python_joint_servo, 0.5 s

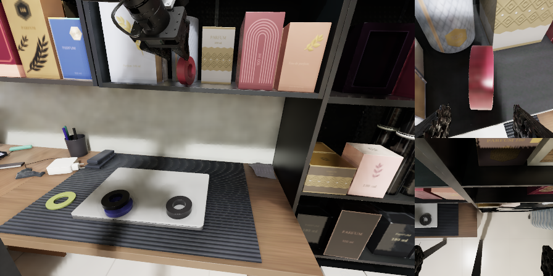R joints -14 77 100 -84 -7 -11, 274 -279 765, 50 0 -87, -3 -100 -2, 94. L joints -17 117 21 63 -3 -1, 364 124 420, 81 -21 -55, -25 -97 0, 50. Camera -81 11 398, 92 7 -38, 9 -100 4
right.servo_j([-0.253, 1.338, 1.742, -1.469, -0.120, -0.193])
right.gripper.move(0.094)
left.servo_j([-0.293, 2.042, 0.375, 1.093, -0.048, -0.011])
left.gripper.move(0.050)

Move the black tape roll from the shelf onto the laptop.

right.servo_j([-0.212, 1.245, 1.546, -1.349, -0.135, -0.212])
left.servo_j([-0.285, 2.186, 0.524, 1.081, -0.040, -0.007])
left.gripper.move(0.047)
